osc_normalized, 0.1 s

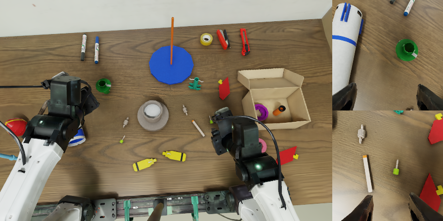R 234 -211 124, 62 15 -77, 34 -94 9, 33. L 340 230 202, 64 16 -75, 41 -90 16, 55. Camera 54 -25 835, 34 -2 -94, -7 -100 0

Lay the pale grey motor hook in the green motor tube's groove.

[-0.006, 0.012, -0.019, -0.017, 0.061, 0.022, 0.34, 0.059, -0.039, -0.040, 0.006, 0.062, 0.028, -0.11]
